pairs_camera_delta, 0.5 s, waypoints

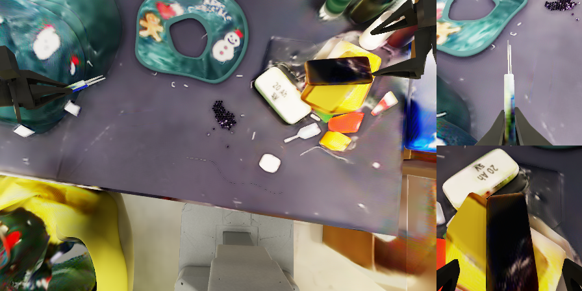R 340 -198 469, -66 6 75, 4 -99 12, 89. L -329 -121 476, 73 -20 66, 36 92 -12, 9. Camera 583, -3 -12 -99

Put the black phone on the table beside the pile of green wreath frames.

R: position x=-1 y=-15 z=+3 rotation rx=-0.5 ry=+1.5 rz=-8.9 | L: position x=+0 y=+0 z=+0 grip=-9
